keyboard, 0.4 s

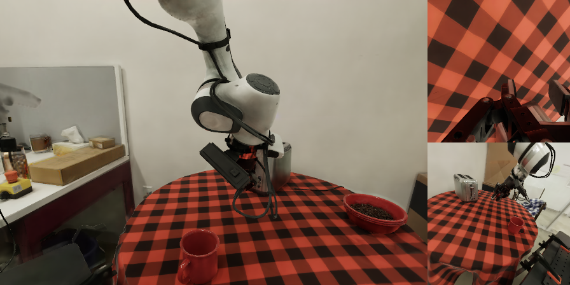R 65 282 594, -10 86 50, -64 -44 63, 43. Camera 424, 0 25 97, 100 0 0

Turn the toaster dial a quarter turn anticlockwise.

> d38 f6 w45 i9 e3 j2 x1
